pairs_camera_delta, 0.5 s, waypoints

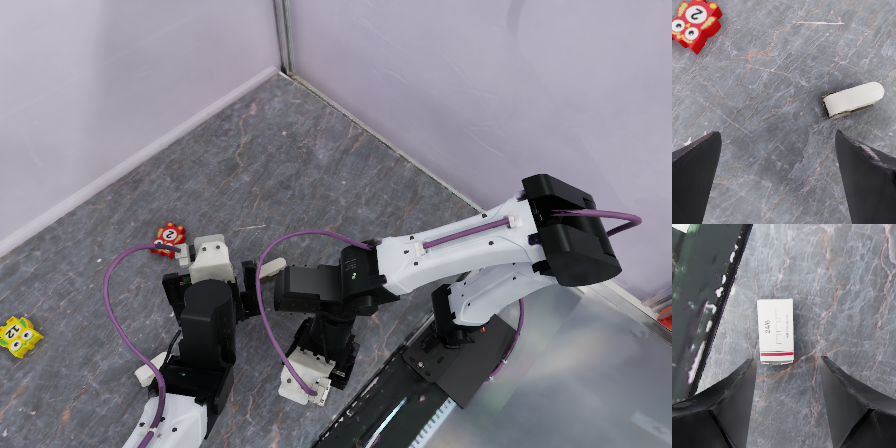R -27 241 714, -26 88 40, -93 -34 14, 48. L -196 105 737, -20 -52 83, 98 -15 14, 84. Camera 805, 1 -50 -87

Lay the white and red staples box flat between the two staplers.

R: position x=+6 y=+11 z=-2 rotation rx=-2.3 ry=+0.6 rz=-1.3 grip=-1 | L: position x=+0 y=-1 z=+0 rotation rx=+0.0 ry=+0.1 rz=-0.3 grip=+1
